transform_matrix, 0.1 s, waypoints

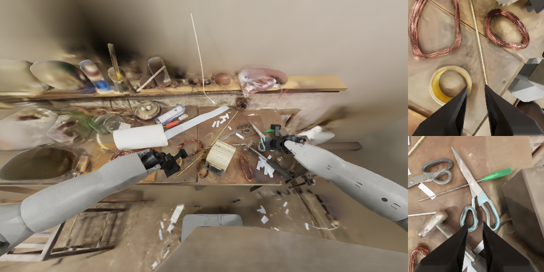R 526 -308 60, 50 -3 -87, -6 -100 0, 27. L 391 212 41, 16 -30 -94, -84 -54 2, 33. Base. Camera 160 62 726, 54 1 -84, 0 -100 -1
right matrix: 0.866 -0.061 0.496 0.526 -0.052 -0.998 -0.032 -0.308 0.497 0.002 -0.868 0.060; gripper: 0.027
left matrix: 0.512 -0.843 0.162 0.391 -0.790 -0.537 -0.297 0.212 0.337 0.025 -0.941 0.041; gripper: 0.033
base: 0.000 0.000 0.000

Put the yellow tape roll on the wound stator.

right matrix: 0.866 -0.065 0.495 0.526 -0.054 -0.998 -0.036 -0.308 0.497 0.004 -0.868 0.060
left matrix: 0.506 -0.840 0.195 0.408 -0.787 -0.542 -0.293 0.223 0.352 -0.006 -0.936 0.030; gripper: 0.034
